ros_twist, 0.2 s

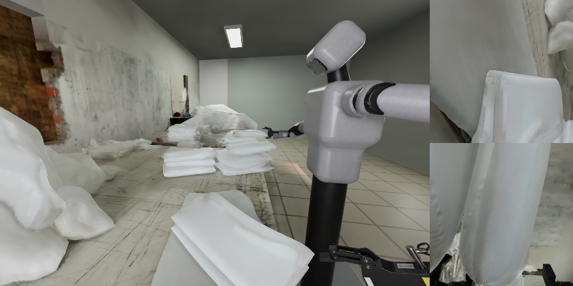R 201 -852 192, 93 -37 -3, 3 -1 100, 70. L 179 499 124, 77 -38 -52, 47 -23 86, 70. Camera 350 794 426, 18 -96 -20, -98 -18 0

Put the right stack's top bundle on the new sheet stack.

right_twist: {linear: {x: 0.023, y: -0.011, z: 0.001}, angular: {x: 0.00, y: 0.01, z: -0.02}}
right_gripper: {position: 0.044}
left_twist: {linear: {x: 0.000, y: 0.000, z: 0.000}, angular: {x: 0.00, y: 0.00, z: 0.00}}
left_gripper: {position: 0.070}
